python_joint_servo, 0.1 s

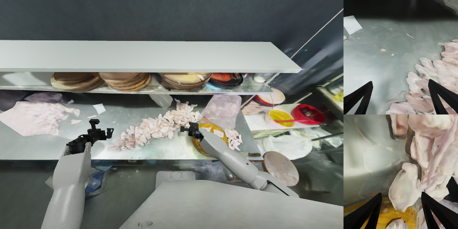R joints -6 -32 44 102 50 -46 44, 495 -107 54, 54 5 -84, 84 -9 54, 63. L joints -29 26 29 -113 21 48 19, 420 523 182, 71 1 -71, 1 -100 -1, 89. Torso joints -73. Base. Head 0 58. Camera 161 62 822, 52 0 -85, 1 -100 1
right.servo_j([-0.110, -0.563, 0.770, 1.789, 0.875, -0.796, 0.765])
right.gripper.move(0.063)
left.servo_j([-0.510, 0.452, 0.499, -1.967, 0.360, 0.832, 0.334])
left.gripper.move(0.089)
torso.move(-0.073)
base.move(0.000, 0.000, 0.000)
head.move(0.000, 1.018)

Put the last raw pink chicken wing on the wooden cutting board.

right.servo_j([-0.104, -0.536, 0.743, 1.744, 0.899, -0.756, 0.764])
